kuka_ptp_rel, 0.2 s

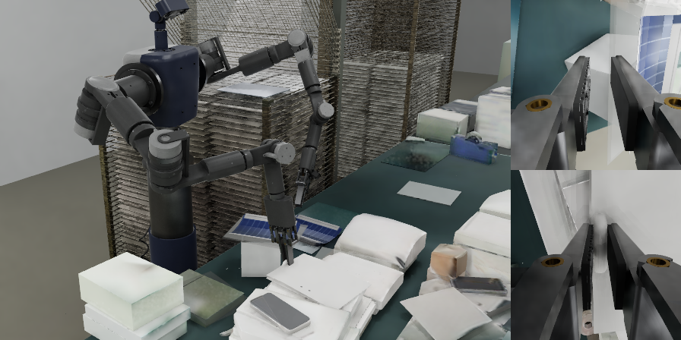R joints -24 59 20 -84 61 89 -19, 544 -297 151, 18 -1 -98, 91 -38 17, 9. L joints -23 80 65 -89 143 30 32, 477 57 179, 0 -70 -71, -1 -71 70, 14. Camera 943 -1677 951, -32 88 -34, 94 34 0

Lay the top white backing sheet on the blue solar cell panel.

R: PTP_REL {A1 -0.09, A2 -0.39, A3 -0.14, A4 -0.42, A5 0.15, A6 -0.27, A7 -0.70}
R: GRIP(0.0)
L: GRIP(15.6)
